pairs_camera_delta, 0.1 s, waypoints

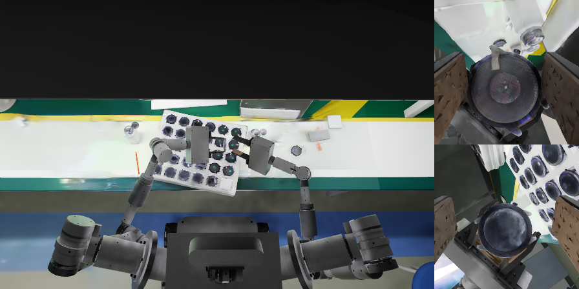R 80 2 1238, -83 -36 43, -1 78 63, 64. L 18 3 1241, 81 1 59, 0 -100 1, 47. Camera 1369, 2 -32 -95

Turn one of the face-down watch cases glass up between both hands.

R: position x=-14 y=-1 z=+2 rotation rx=-0.1 ry=+0.7 rz=-0.1 grip=-1 | L: position x=+0 y=+1 z=+0 rotation rx=+0.2 ry=+0.0 rz=+0.1 grip=-12
